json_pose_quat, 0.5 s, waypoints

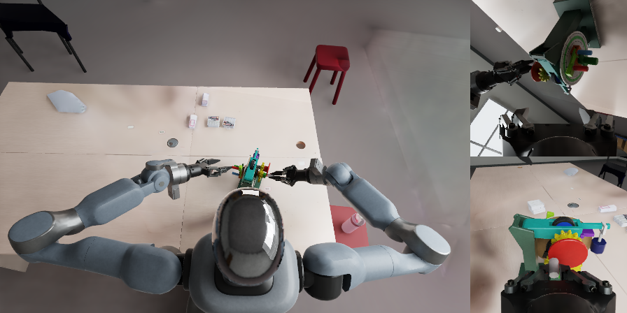R 443 -137 165, 24 81 -54, 96 -29 0, 15. L 429 68 290, 46 -78 -42, 64 62 -45, 80. Camera -116 27 1247, 52 0 -85, 2 -100 1
{"right": {"position": [0.443, -0.137, 0.165], "rotation": [0.286, -0.703, -0.525, -0.385], "gripper": 0.015}, "left": {"position": [0.429, 0.068, 0.290], "rotation": [0.382, 0.215, 0.815, -0.380], "gripper": 0.080}}

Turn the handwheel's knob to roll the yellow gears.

{"right": {"position": [0.447, -0.140, 0.159], "rotation": [0.285, -0.705, -0.524, -0.384], "gripper": 0.000}, "left": {"rotation": [0.382, 0.214, 0.815, -0.380]}}
